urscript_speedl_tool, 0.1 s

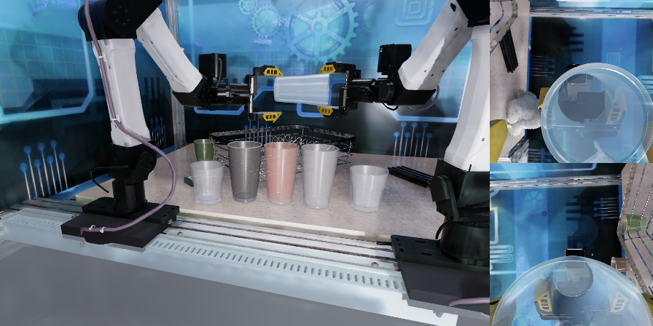R 204 30 836, -74 1 68, 0 100 -1, 81. L 90 43 851, 98 2 17, 2 -100 3, 93. Camera 294, 0 27 96, 100 0 0

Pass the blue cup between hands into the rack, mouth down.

speedl(in_tool([0.000, 0.000, 0.000, 0.00, 0.00, 0.00]), a=5) # right
rq_move(147) # right
speedl(in_tool([-0.001, -0.001, 0.019, 0.00, 0.00, 0.00]), a=5) # left
rq_move(0) # left
